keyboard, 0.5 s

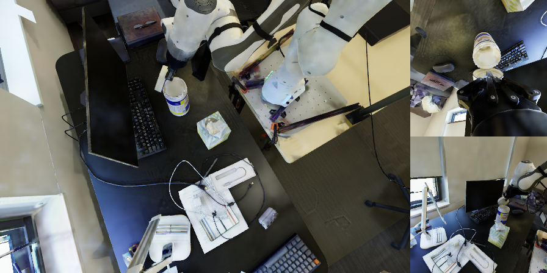R -125 601 430, -36 93 10, -28 0 -96, 1. Camera 873, 2 96 29, 100 -2 0

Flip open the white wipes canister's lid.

> x1
